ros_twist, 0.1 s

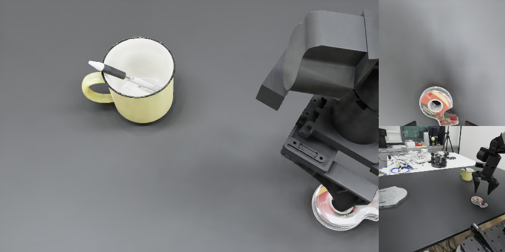R 341 18 70, 10 6 -99, -47 -88 -10, 74. Camera 526 211 557, 3 -45 -89, -100 -7 0

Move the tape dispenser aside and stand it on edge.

twist: {linear: {x: 0.010, y: -0.008, z: -0.005}, angular: {x: 0.20, y: 0.48, z: -0.44}}
gripper: {position: 0.073}
